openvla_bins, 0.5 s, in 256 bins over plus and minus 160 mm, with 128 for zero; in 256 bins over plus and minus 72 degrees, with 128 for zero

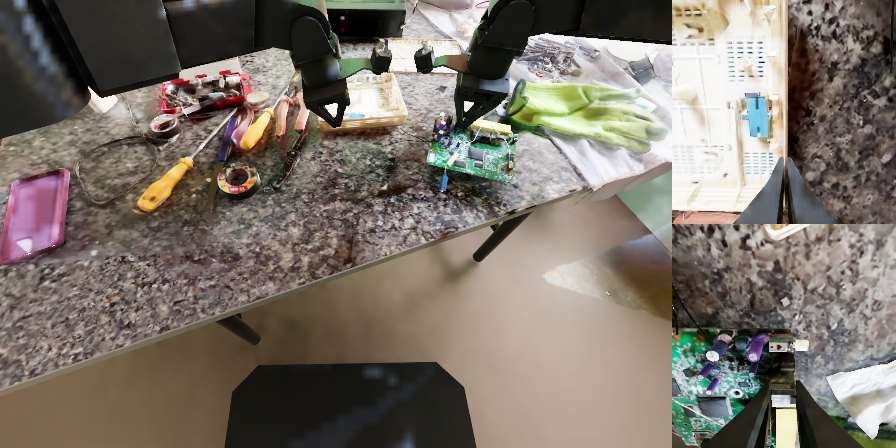R 221 -183 515, 1 51 86, 29 -83 49, 19. L -1 -183 531, 23 47 85, 11 86 -50, 2. Base. Camera 392, -1 -51 -86

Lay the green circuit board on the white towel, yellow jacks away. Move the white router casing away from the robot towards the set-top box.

128 128 128 128 128 128 0 127 129 130 128 127 128 47 128 128 128
